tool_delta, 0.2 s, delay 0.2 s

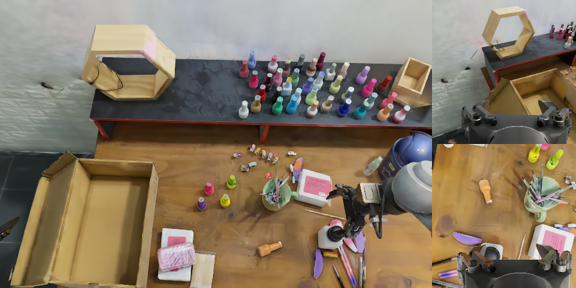R 307 930 246, -28 96 6, -6 -8 100, 89. L -447 714 200, 34 59 73, 91 -1 -42, 89. Camera 1076, 0 90 44, 100 0 0

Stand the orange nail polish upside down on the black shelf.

R576461609517513476500
